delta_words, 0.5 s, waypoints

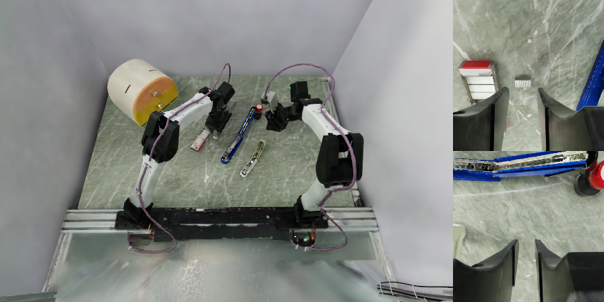R 186 826 554, -62 72 30, 44 0 90, 19. L -37 897 565, 11 97 19, 88 0 -48, 30. Camera 936, 1 89 46, 100 -1 0

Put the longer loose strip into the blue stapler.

R right 0 tipaway 0 close 1 L right 1 up 9 away 2 tipaway 1 tipright 1 close 1
